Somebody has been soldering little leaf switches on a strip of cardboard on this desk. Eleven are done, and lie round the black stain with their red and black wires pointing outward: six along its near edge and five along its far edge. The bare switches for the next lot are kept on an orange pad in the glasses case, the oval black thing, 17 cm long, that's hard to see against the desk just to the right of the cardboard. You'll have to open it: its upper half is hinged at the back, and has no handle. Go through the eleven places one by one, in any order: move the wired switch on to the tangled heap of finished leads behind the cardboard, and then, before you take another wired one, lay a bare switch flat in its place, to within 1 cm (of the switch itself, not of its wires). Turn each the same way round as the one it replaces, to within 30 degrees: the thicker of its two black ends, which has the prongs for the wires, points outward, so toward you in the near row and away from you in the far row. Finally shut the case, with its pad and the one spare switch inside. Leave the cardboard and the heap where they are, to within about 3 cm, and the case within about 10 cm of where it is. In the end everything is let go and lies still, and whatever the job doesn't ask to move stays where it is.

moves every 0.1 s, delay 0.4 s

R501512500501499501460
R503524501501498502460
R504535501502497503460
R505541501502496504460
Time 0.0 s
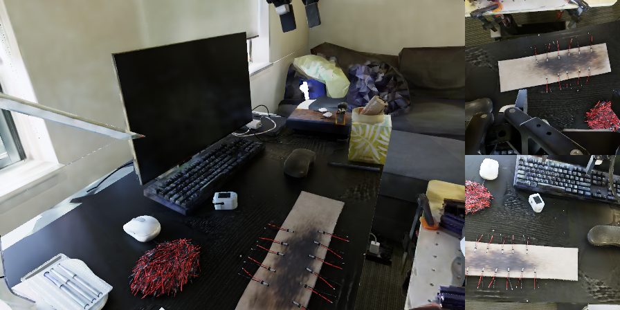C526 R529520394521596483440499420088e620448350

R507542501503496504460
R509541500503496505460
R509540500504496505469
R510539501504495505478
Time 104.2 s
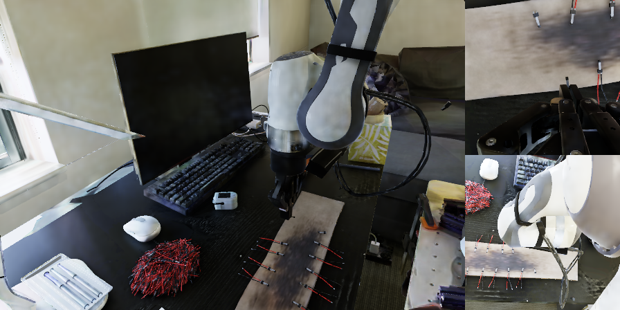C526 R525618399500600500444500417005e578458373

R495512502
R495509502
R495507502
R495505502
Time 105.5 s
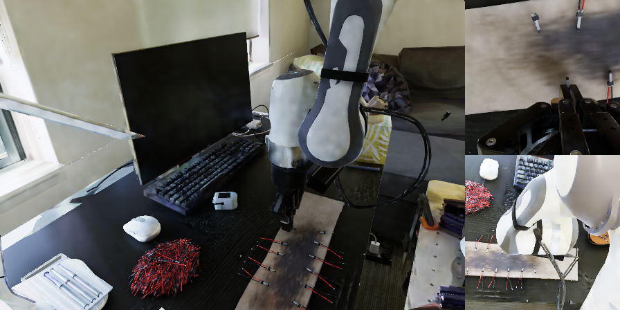C526 R525626399500600500444500417005e572462376

hold
R501495500
R501490500
R501484498
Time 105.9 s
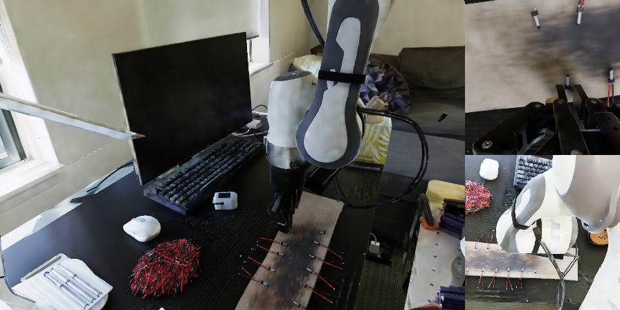C526 R524626399500600500444500417017e571462376

R502477496
R505472490499501499500
R509469483499503499500
R512468477499505498500
R515468473499505499500
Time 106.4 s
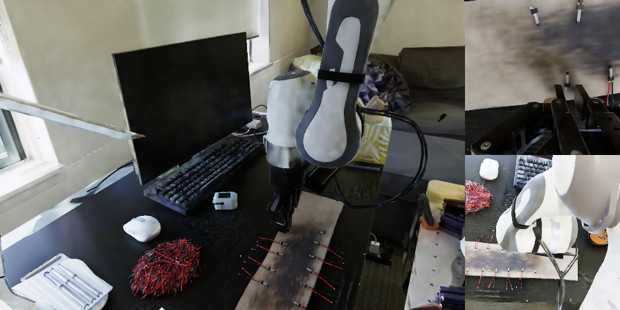C526 R523625399499600501444500417017e572462375

R515474479499504498500
R515481486499503499500
R514487492
R513491496
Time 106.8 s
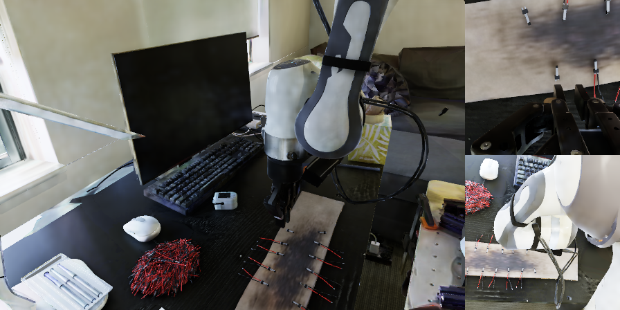C526 R522619396499600500442500419017e577458372

R512493496
R510493496
R509493497
R506494498
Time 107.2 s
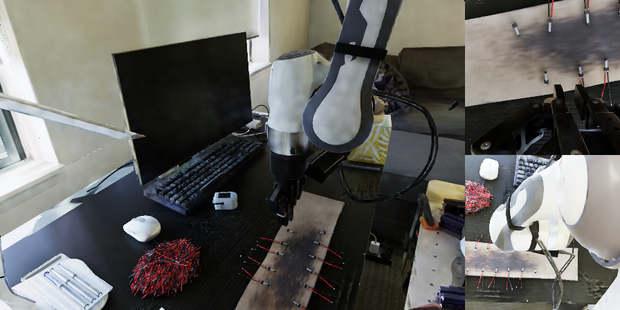C526 R524616393499600500440500420017e581456369

R503496499
R501498500
hold
R499502501
